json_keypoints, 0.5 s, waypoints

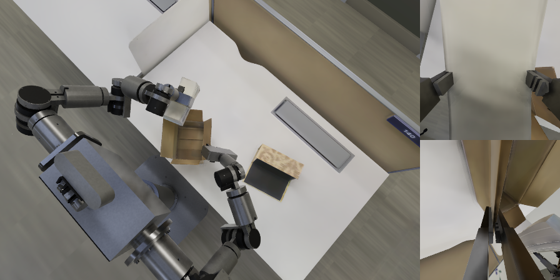R 396 -46 170, 8 67 -74, -58 64 51, 3. L 444 184 265, 24 11 -96, 39 -92 -1, 66. Camera 216 -236 1354, 17 17 -97, 71 -71 0
{"right": {"points": [386.3, -126.0, 259.4, 402.3, -53.5, 164.5, 389.0, -38.9, 176.1]}, "left": {"points": [415.0, 170.3, 381.1, 461.0, 144.1, 265.0, 427.6, 223.6, 265.9]}}

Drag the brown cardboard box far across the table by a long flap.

{"right": {"points": [340.1, -232.4, 269.9, 352.0, -167.4, 169.2, 336.8, -156.6, 176.4]}, "left": {"points": [402.1, 190.2, 381.3, 434.9, 169.7, 265.5, 433.0, 214.8, 265.8]}}
